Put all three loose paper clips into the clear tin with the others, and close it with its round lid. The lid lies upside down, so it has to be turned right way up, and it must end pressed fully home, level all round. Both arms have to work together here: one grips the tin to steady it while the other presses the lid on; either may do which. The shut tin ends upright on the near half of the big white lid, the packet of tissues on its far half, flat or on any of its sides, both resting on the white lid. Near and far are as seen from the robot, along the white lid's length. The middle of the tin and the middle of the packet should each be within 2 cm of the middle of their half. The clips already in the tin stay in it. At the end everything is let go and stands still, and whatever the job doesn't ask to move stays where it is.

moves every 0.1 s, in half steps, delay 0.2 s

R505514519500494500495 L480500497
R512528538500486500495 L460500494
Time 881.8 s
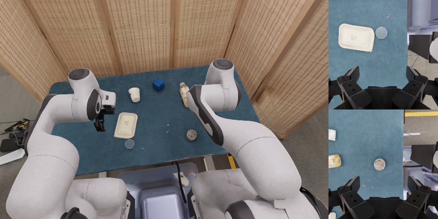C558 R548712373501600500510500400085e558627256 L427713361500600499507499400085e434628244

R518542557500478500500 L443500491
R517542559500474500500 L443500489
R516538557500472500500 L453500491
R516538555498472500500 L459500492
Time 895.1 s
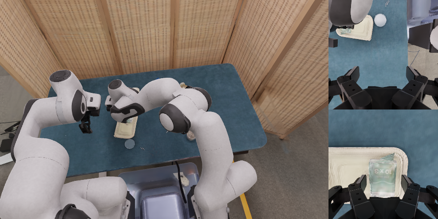C558 R436779406500600500509500600062e518656345 L412713359500600499507499400085e434628243

R530476448498512500500
R531482442500514502500
R536490437500512502500
R536494437500512502500
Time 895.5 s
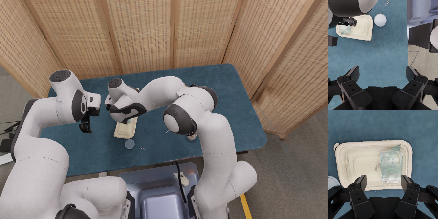C558 R440772399501600500515500599062e521648340 L412713359500600499507499400085e434628243

R536496439500514500500
R536498439500514500500
R536500437500514500500
R536502439500514502500
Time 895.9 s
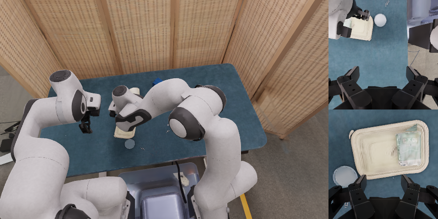C558 R447771387501600500525500597062e525639333 L412713359500600499507499400085e434628243

R536504437500514502500
R534506436500514502500
R534508438500514500500
R533510442500512500500
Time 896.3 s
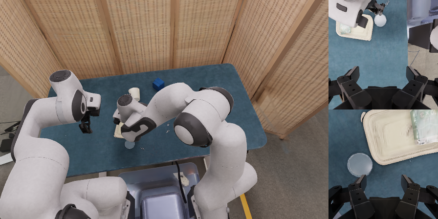C558 R454772374500600500535500594062e528634326 L412713359500600499507499400085e434628243

R522506465500506500500
R516508472500506500500
R516510472500508500500
R519512467500506500500
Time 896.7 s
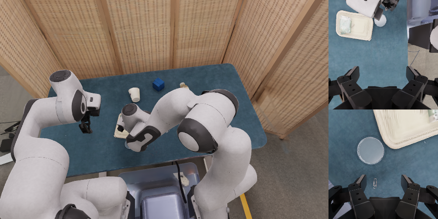C558 R459773365500600500542500591062e530630321 L412713359500600499507499400085e434628243

R516508474502506500500
R510502489
R507506491
R507510491500502500500
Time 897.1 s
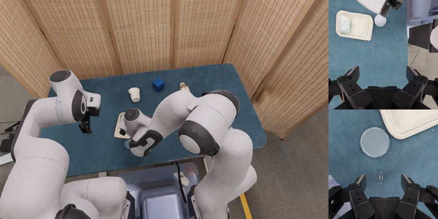C558 R462775360500600500547500589062e530629319 L412713359500600499507499400085e434628243

R508512489500504500500
R505512491
R505512493500502500500
R507512491500504500500
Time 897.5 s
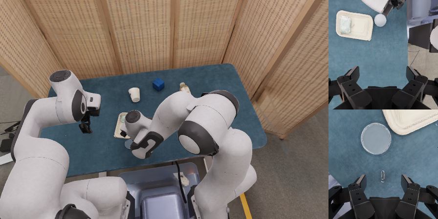C558 R463777358500600500548500588062e530630319 L412713359500600499507499400085e434628243

R505508493
R503502496
hold
hold
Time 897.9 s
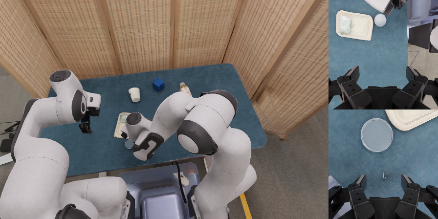C558 R464779356500600500550500587062e529630320 L412713359500600499507499400085e434628243

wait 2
R504506499500500500460
R506512499500500500460
R504512499500500500460
R500512500500500500467
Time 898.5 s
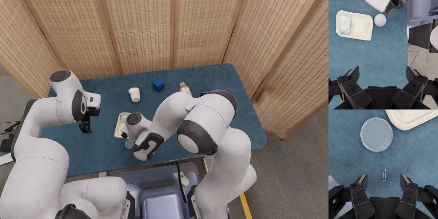C558 R464779356500600500550500587059e529630320 L412713359500600499507499400085e434628243

R500512500500500500476
R500512500500500502486
R498514502500500502495
R498512502
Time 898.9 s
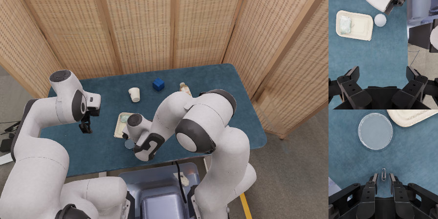C558 R465782356501600500550500587018e528631321 L412713359500600499507499400085e434628243

R498512500
R498510500
R498508500
R498506502
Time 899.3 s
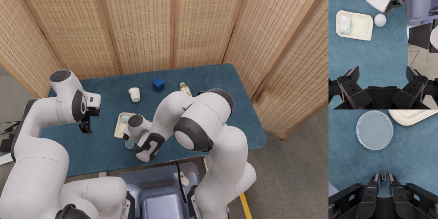C558 R465784356500600500550500587016e527632323 L412713359500600499507499400085e434628243

R498508502
R500500500
hold
hold
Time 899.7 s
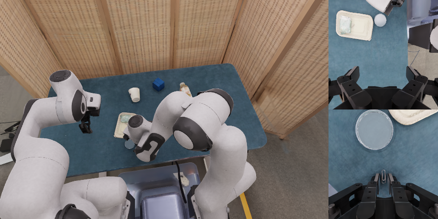C558 R465785356500600500550500587016e527633323 L412713359500600499507499400085e434628243

hold
hold
R500502498
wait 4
R500502500500500500484
R500502500500500500484
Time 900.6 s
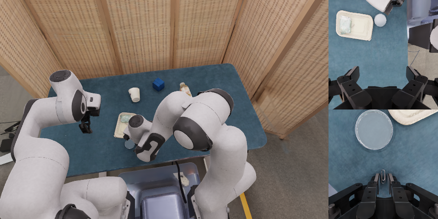C558 R466785356500600500550500587016e527633323 L412713359500600499507499400085e434628243

R498502498500500500488
R498502498500500500494
R510478502500506500494
R522456503500510500494
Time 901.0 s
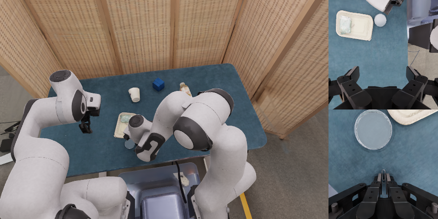C558 R466784357500600500550500587006e528632322 L412713359500600499507499400085e434628243

R547444513500514498494
R558452517500518498494
R541478512500512500494
R541482512500514500494
